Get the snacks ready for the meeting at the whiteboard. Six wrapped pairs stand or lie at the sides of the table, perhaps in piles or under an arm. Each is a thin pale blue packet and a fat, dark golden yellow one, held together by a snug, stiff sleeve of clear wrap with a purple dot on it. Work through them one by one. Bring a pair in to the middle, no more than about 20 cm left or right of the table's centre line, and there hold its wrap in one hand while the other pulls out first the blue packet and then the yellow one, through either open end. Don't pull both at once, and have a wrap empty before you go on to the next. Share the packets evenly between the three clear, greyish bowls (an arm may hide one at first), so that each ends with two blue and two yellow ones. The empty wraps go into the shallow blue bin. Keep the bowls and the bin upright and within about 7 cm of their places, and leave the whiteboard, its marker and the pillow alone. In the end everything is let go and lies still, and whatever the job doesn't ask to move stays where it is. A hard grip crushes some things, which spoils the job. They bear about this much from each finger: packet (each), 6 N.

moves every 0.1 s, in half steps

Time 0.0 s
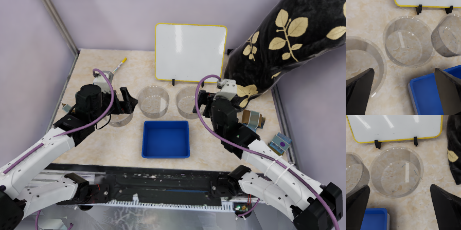C561 R533666359495529596598519500088 L452667361535540585593472475087

R506502502496496494500 L508498498502506506500
R512506505492490490500 L518498495504510510500
R522508509485480481500 L534496490511520520500
R531506511481472473500 L547492488515530527500
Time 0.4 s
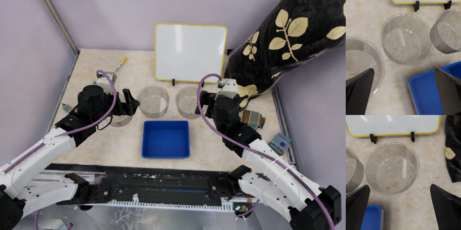C561 R535668360494533594599516501088 L454668360537540584592475471087

R530502509479464469500 L553486487520534533500
R526500505478458467500 L554478491524534535500
R524504497476452467500 L556470493528536533500
R526508493476450467500 L554464495530536533500
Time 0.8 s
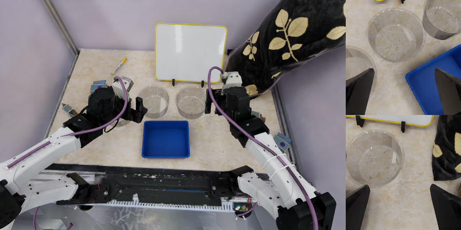C561 R544671361488548587599501513088 L464669356547542577587494451087

R528510491477448469500 L554464495532536533500
R529510489477446469500 L556464495532536533500
R529512489477446469500 L558464495532536533500
R531512488477444471500 L558466495531536531500
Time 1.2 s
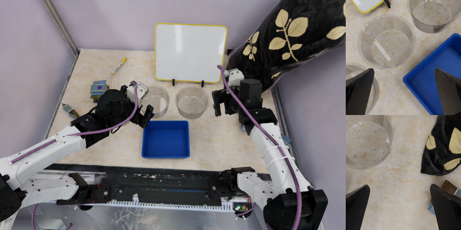C561 R552674361480562576594491532088 L472668354555543572575513435087

R534512490477444471500 L556468495529536531500
R540514490477446473500 L556470493529536531500
R540514490479444473500 L558470491529536531500
R543516488479444475500 L560472489530538533500
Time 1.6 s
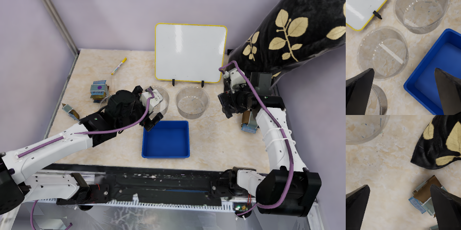C561 R559677361475573564586486549088 L479667352560544567561528426087

R546514490479444475500 L558474489530538533500
R548514490479446477500 L558474489530536533500
R552514490479446477500 L558476489530536533500
R555514487479446477500 L559478487529536531500
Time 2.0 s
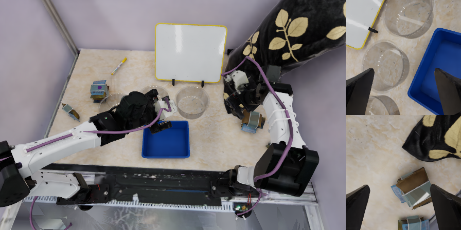C561 R569680360473583548572484568088 L488667349565547560540545420087

R559512487479444479500 L556480491527534529500
R561512487477444479500 L552484494525530525500
R561512485477444481500 L544486502521524519500
R557514481477448483500 L538486506517518513500
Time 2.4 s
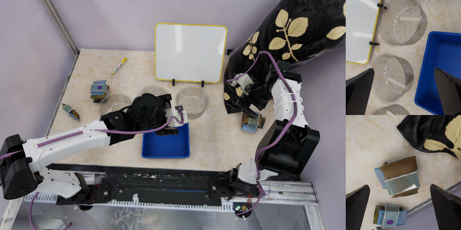C561 R580683361473590533553486583088 L496668347568551554521557420087

R545510478479458485500 L530484509512512507500
R537510478481464489500 L522480507510508504500
R529508479486470491500 L516476505508504500500
R527508483486474493500 L512474503506504498500
